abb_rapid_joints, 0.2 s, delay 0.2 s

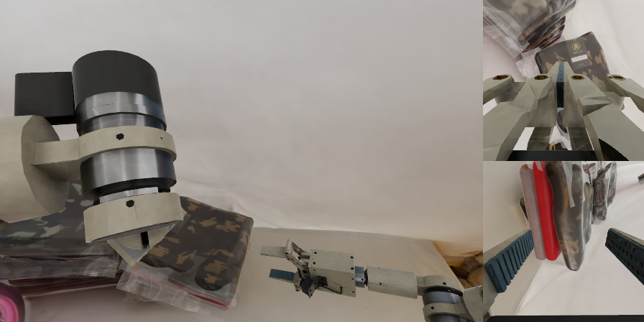R joints -125 -80 -66 91 100 46 93, 689 -57 131, 33 90 -30, 10 28 96, 76. L joints -73 108 17 -56 93 -91 57, 677 161 264, 55 30 -78, 72 -65 25, 0. Base. Camera 408 1 627, 80 0 -60, 0 -100 0
T_ROB_R: MoveAbsJ [-125.4,-79.7,-65.6,91.3,100.3,46.0,93.2], vmax, fine, tool0;
T_ROB_R: g_MoveTo 75.6;
T_ROB_L: MoveAbsJ [-72.9,108.1,16.9,-55.9,92.6,-90.6,57.2], vmax, fine, tool0;
T_ROB_L: g_MoveTo 0.0;
Set_base [0.0,0.0,0.0];

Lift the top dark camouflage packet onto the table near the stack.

T_ROB_R: MoveAbsJ [-127.7,-81.8,-65.0,87.2,100.3,46.6,94.6], vmax, fine, tool0;
T_ROB_L: MoveAbsJ [-69.2,104.0,19.8,-54.7,95.3,-85.9,61.0], vmax, fine, tool0;
